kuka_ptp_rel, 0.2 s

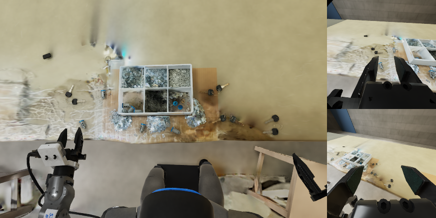R joints 38 -62 -109 -22 90 71 44, 166 -269 244, 88 40 -27, 41 -91 -1, 82. L joints 25 47 76 -45 -89 62 12, 216 303 107, 94 7 -33, 9 -100 3, 35. Camera 150 6 701, 21 6 -97, 1 -100 -6

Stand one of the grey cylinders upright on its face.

L: PTP_REL {A1 -2.11, A2 0.22, A3 -6.19, A4 0.36, A5 0.63, A6 -0.63, A7 6.74}
L: GRIP(34.3)
